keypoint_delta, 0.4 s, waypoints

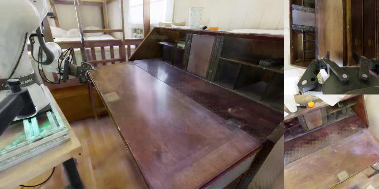R -304 324 867, 95 30 11, -28 95 -15, 70. Camera 296, 0 47 88, 100 0 0

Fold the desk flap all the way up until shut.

R498471499502494501500503499
